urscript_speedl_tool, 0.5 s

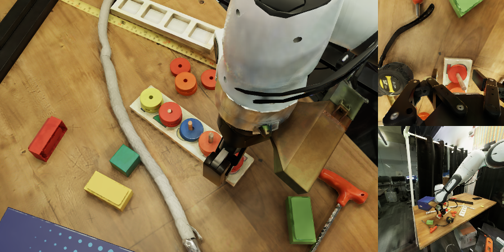R 69 520 213, 0 100 0, -60 0 -80, 65. Camera 546, 0 89 45, 100 0 0

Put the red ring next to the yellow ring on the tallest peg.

speedl(in_tool([-0.086, -0.001, -0.025, -0.01, 0.01, 0.02]), a=5)
rq_move(49)
